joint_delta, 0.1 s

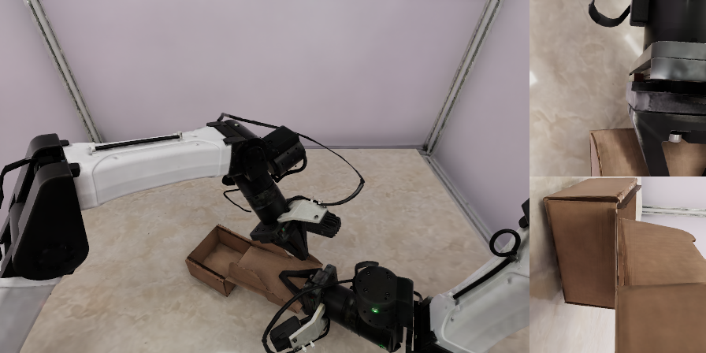R joints 68 104 23 67 15 -89, 196 -36 95, 59 77 -25, 12 22 97, 1. L joints -53 131 119 -63 36 64, 221 -62 136, -35 -52 -78, -84 54 2, 0. Camera -86 4 580, 76 0 -65, 0 -100 0

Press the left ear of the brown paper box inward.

R500500500500500500499 L506499498506481493500
